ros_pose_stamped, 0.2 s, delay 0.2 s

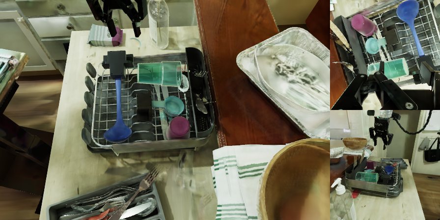R 622 180 328, 21 -27 -94, -97 2 -23, 60. Camera 816 -223 752, -10 45 -89, 97 22 0
pose: {position: {x: 0.6224, y: 0.1801, z: 0.3277}, orientation: {x: 0.678, y: -0.714, z: 0.175, w: 0.016}}
gripper: {position: 0.0599}

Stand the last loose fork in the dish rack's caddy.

pose: {position: {x: 0.6171, y: 0.1812, z: 0.3309}, orientation: {x: 0.680, y: -0.715, z: 0.163, w: 0.012}}
gripper: {position: 0.0604}
